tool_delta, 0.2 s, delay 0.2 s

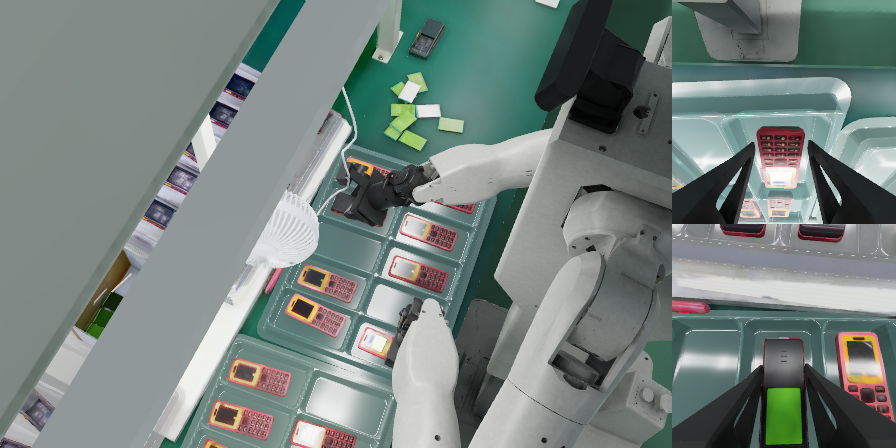R 36 1583 876, -58 78 23, 36 -1 93, 49. L 136 1586 540, -9 100 4, -40 1 -92, 63. Camera 1604, 0 89 46, 100 0 0

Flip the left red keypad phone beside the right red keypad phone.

R497499503500500501511 L501499503500500500467
